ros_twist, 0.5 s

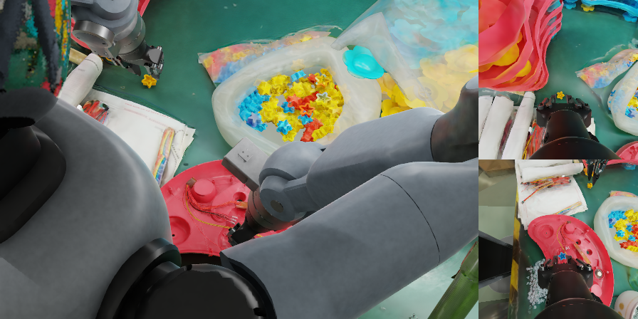R 318 -25 23, 5 33 -94, 99 -10 2, 26. L 494 290 31, 33 10 -94, 30 -96 0, 33. Camera -171 -357 1126, 46 31 -83, 56 -83 0

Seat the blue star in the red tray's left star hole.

right_twist: {linear: {x: 0.006, y: -0.012, z: 0.043}, angular: {x: 0.00, y: 0.00, z: -0.01}}
right_gripper: {position: 0.033}
left_twist: {linear: {x: 0.005, y: 0.002, z: -0.019}, angular: {x: -0.01, y: 0.01, z: -0.02}}
left_gripper: {position: 0.028}
